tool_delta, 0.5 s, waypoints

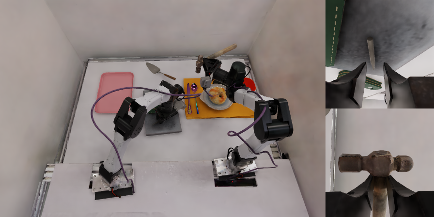R 196 680 648, -80 6 60, -1 -100 9, 20. L -29 906 432, -7 100 -5, 54 -1 -84, 29. Camera 954, -2 87 49, 100 2 0

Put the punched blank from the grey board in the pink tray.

R500500500500500500480 L517474465498531522522
